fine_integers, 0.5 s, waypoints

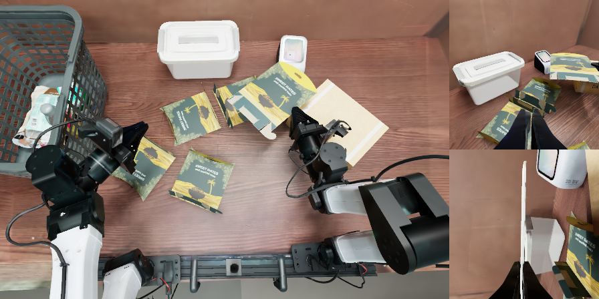R 374 -191 153, 98 16 -8, -8 1 -100, 2. L 306 189 265, 74 -66 -14, -66 -75 2, 0. Camera 60 29 792, 33 -3 -94, -8 -100 0
37438,-19111,15286,-13301,11510,-10374,151,30627,18891,26529,19411,-7203,16705,0

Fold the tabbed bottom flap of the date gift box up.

39282,-13954,17596,-14875,7203,-6779,0,30593,18687,26412,19328,-7255,16646,0
